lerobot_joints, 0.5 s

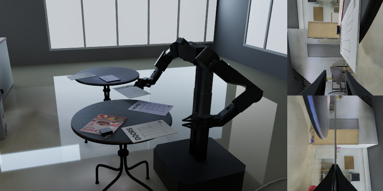R joints 19 65 33 -74 18 -56 -36, 300 -446 59, 84 55 0, 0 0 100, 2. L joints -43 -47 -10 99 -53 41 0, 231 342 52, 96 -27 -3, -4 -4 -100, 30. Camera 983 1690 791, -32 -88 -34, -94 34 0
{"right_j1.pos": 18.7, "right_j2.pos": 65.0, "right_j3.pos": 33.5, "right_j4.pos": -73.6, "right_j5.pos": 18.3, "right_j6.pos": -55.6, "right_j7.pos": -35.9, "right_grip.pos": 2, "left_j1.pos": -42.9, "left_j2.pos": -47.1, "left_j3.pos": -10.3, "left_j4.pos": 99.0, "left_j5.pos": -52.8, "left_j6.pos": 40.8, "left_j7.pos": -0.1, "left_grip.pos": 30}

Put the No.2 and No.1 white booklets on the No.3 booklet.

{"right_j1.pos": 18.7, "right_j2.pos": 65.0, "right_j3.pos": 33.5, "right_j4.pos": -73.6, "right_j5.pos": 18.3, "right_j6.pos": -55.6, "right_j7.pos": -35.9, "right_grip.pos": 0, "left_j1.pos": -33.6, "left_j2.pos": -41.1, "left_j3.pos": -13.6, "left_j4.pos": 86.6, "left_j5.pos": -55.4, "left_j6.pos": 44.1, "left_j7.pos": 4.6, "left_grip.pos": 32}
